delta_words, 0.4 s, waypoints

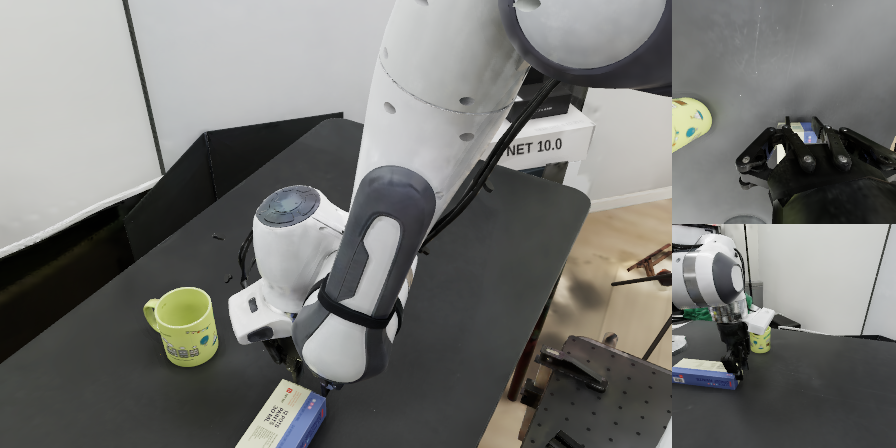R -34 705 513, 5 99 9, 89 0 -46, 42. Camera 751, 0 63 78, 100 0 0

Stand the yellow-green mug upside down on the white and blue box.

R right 4 up 17 away 11 tipnear 3 cw 3 tipleft 4 open 40
